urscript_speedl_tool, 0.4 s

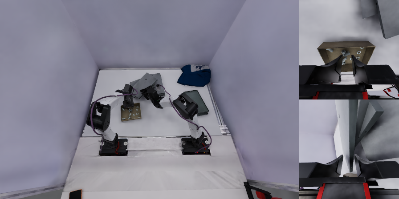R -59 895 594, -39 39 83, 50 85 -17, 42. L -166 922 452, 2 97 25, 98 -8 20, 33. Camera 969, 0 87 50, 100 0 0

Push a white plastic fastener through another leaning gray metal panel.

speedl(in_tool([0.000, 0.000, 0.000, 0.00, 0.00, 0.00]), a=5) # right
rq_move(136) # right
speedl(in_tool([0.000, 0.001, -0.001, 0.01, 0.00, 0.01]), a=5) # left
rq_move(160) # left
